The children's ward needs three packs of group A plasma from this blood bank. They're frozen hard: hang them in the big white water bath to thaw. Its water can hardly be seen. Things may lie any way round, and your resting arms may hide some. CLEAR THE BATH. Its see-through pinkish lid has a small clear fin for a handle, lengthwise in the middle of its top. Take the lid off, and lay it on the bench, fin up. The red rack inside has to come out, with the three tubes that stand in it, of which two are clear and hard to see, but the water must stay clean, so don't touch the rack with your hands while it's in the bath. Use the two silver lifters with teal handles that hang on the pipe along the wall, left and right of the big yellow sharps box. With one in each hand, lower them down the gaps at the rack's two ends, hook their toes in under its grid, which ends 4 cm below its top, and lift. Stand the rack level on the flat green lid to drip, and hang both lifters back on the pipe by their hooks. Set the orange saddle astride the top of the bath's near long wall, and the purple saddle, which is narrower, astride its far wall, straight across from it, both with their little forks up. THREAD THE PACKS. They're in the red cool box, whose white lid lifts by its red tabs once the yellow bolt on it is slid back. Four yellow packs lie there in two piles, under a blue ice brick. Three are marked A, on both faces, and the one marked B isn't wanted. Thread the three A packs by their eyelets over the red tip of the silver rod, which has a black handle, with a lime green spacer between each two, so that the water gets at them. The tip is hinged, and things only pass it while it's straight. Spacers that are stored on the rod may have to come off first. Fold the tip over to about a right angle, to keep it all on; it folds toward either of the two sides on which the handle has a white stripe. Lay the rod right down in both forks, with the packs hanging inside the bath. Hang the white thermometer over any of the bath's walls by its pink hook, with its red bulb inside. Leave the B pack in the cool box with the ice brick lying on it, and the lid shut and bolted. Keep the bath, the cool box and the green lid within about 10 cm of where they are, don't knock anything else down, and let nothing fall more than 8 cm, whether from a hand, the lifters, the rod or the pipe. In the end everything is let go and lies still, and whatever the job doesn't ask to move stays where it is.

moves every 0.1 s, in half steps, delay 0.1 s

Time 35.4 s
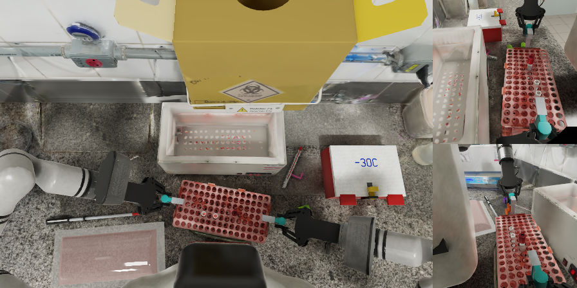C573 R542677254420557520524500597019e597658194 L473677265567574492488500401019e391631229

R498512499e500494485 L502512501
R498512499e502492484 L502512501
R509508498 L491510502
R517504498 L485506502
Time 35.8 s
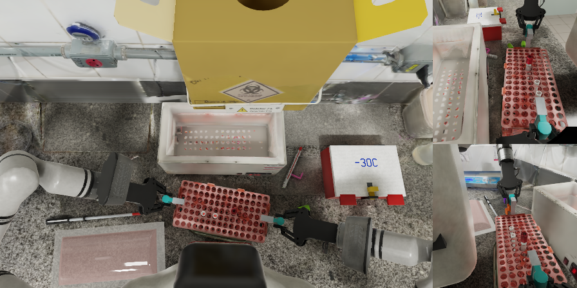C573 R541679254420556520524500597019e597657192 L473680266567574492488500401019e391632229

R528500495 L472502503
R537500491 L462500504
R531486492 L466486503
R522472495e532468490 L475472502
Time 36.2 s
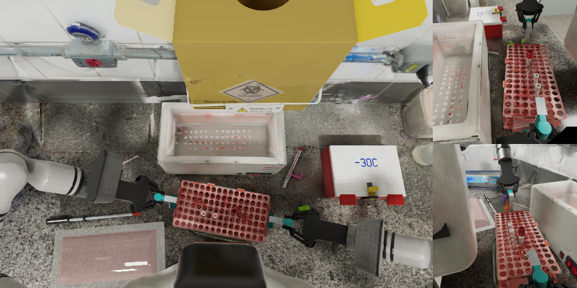C573 R547678253420556520524500597019e600654192 L468679267567573492488500401019e390631227

R519436497e551450495 L481436501
R520406495 L481406501
R509440496 L487442501e496472515
R502488499 L494488500e502498509
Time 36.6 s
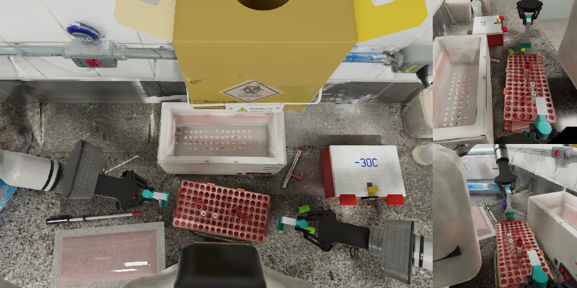C573 R551665252420556520525501597019e608646191 L464665267568573492489500401019e388624229

L499504498
hold
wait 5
R507496512500506500490 L487488519501484498490
R515492523502512501490 L473474538501468498490
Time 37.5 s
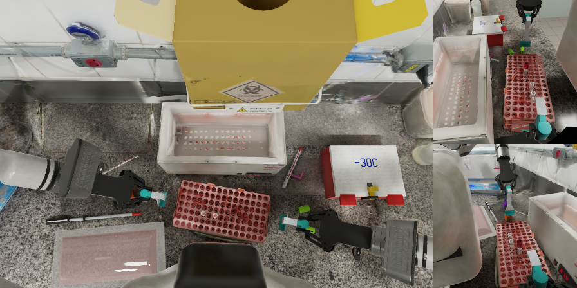C573 R551664252420556520525501597019e609645192 L463664268568573494490500400019e388623228

R519490530501514502490 L469470548501462498490
R518492527501514502490 L469470548502462499490
R519490530502514501490 L471470548502460499490
R519490528501514502490 L475470547502460501490
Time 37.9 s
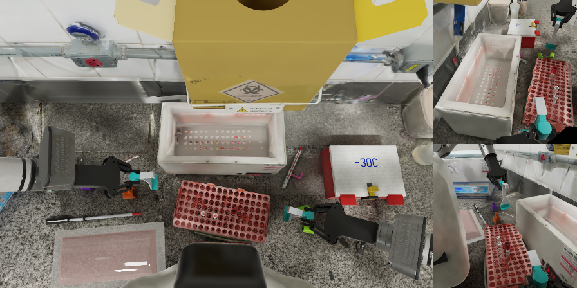C573 R554662258421555528533500594019e609644191 L457658278568572513518501402019e386620222

R528486543503520503490 L480476542502466501490
R535482557503526505490 L483478539504472501490
R533484554503526505490 L485482533504476501490
R533482554503526503490 L489482534504476499490
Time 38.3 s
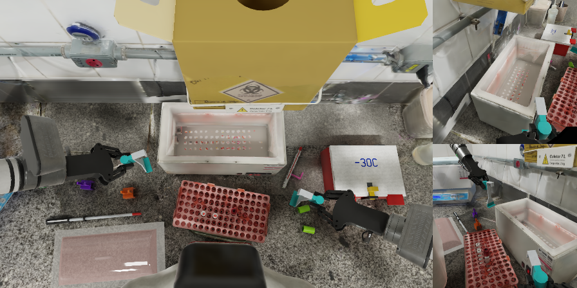C573 R560659267425553540547499588019e610644191 L454653286563572530541502409019e385616217

R537480557503528503490 L490480539502472499490
R534482552503524503490 L491482535502476501490
R534482552503524503490 L493482535504476501490
R537480557505528503490 L494480540504472499490
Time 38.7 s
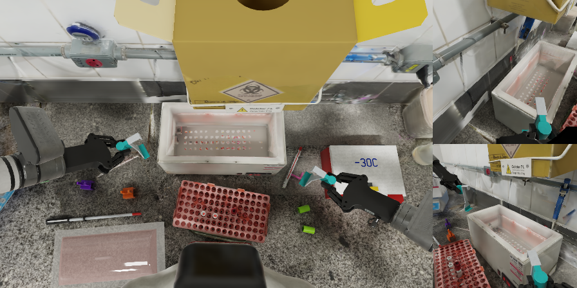C573 R567656278433550555563499578019e610644192 L452649293557571542558502419019e385613215

R532482550506524502490 L494480538506476502490
R532482552503524503490 L496482538506476502490
R536480559503528505490 L499480541504474499490e500478515
R532482550505522503490 L499482535504478501490e502478517
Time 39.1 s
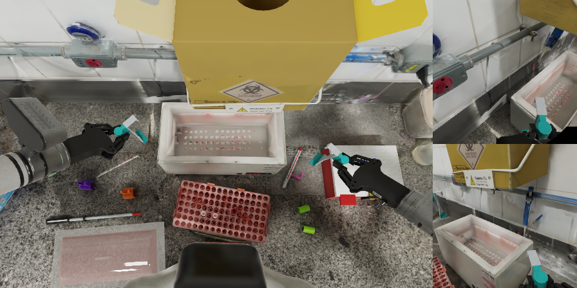C573 R574652290443547568577499564019e610645193 L451646301548569554574502433019e384608215

R530482549506522502490 L501480535506478502490
R533480556503528503490 L501480542506474500490
R528482549503524503490 L503482536508480502490
R530482549504524501490 L503480536508478502490
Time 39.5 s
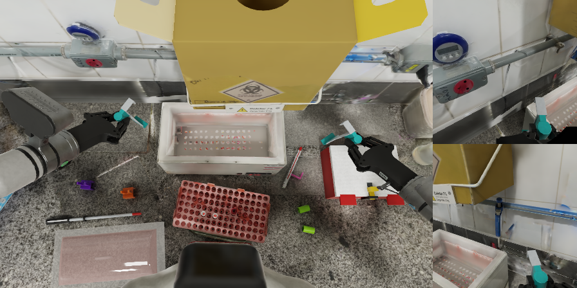C573 R581648300456544578587500549019e610645195 L451643309537567564585502448019e385602220

R535478557506528502490 L504478540506472500490
R527480546506522502490 L505476536508480502490
R527482545504522501490 L509476536510480503490
R533478554504530501490 L508480539508472502490
